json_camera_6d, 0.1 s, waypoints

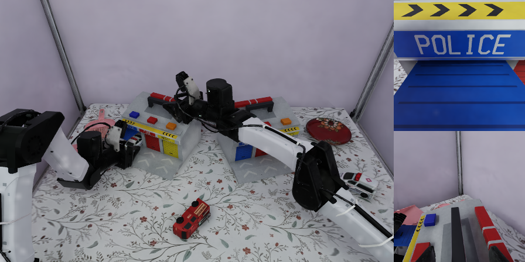R -80 -93 854, -84 -25 48, 53 -54 65, 50. L -229 55 917, 42 -27 87, 90 29 -34, 52. Camera 657, -1 -77 -64
{"right": {"position": [-0.080, -0.093, 0.854], "rotation": [-0.091, -0.804, -0.588, 0.533, -0.538, 0.653], "gripper": 0.050}, "left": {"position": [-0.229, 0.055, 0.917], "rotation": [0.157, -0.918, -0.365, 0.895, 0.288, -0.340], "gripper": 0.052}}

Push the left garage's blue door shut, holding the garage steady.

{"right": {"position": [-0.080, -0.086, 0.861], "rotation": [-0.103, -0.808, -0.580, 0.535, -0.537, 0.653], "gripper": 0.049}, "left": {"position": [-0.232, 0.057, 0.914], "rotation": [0.159, -0.918, -0.364, 0.895, 0.289, -0.338], "gripper": 0.053}}
